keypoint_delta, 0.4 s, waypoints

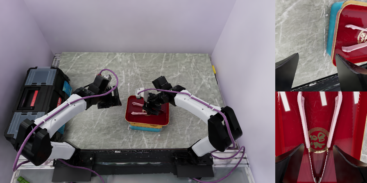R 84 870 419, -60 80 8, 10 -2 99, 54. L -103 839 426, 35 83 44, 92 -38 -1, 70. Camera 979, 2 86 52, 100 -3 0

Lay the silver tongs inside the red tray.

R541452474480494524501473552 L500500500504498500496501500
